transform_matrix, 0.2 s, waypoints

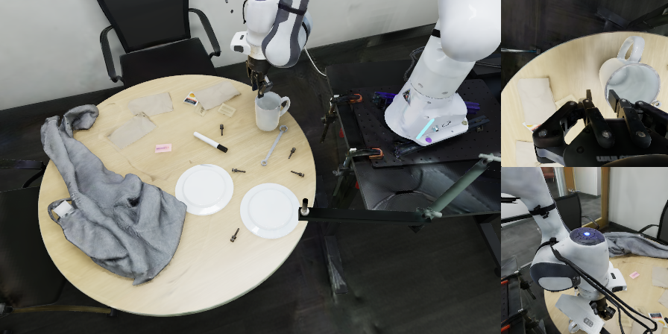R 389 -270 127, 2 -2 -100, -34 94 -3, 35. Camera 546 524 925, -9 -53 -85, -99 16 0
matrix: -0.942 -0.336 0.019 0.389 -0.336 0.941 -0.021 -0.270 -0.011 -0.027 -1.000 0.127; gripper: 0.035

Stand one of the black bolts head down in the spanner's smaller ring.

matrix: -0.930 -0.366 -0.029 0.371 -0.365 0.930 -0.037 -0.251 0.041 -0.023 -0.999 0.169; gripper: 0.034
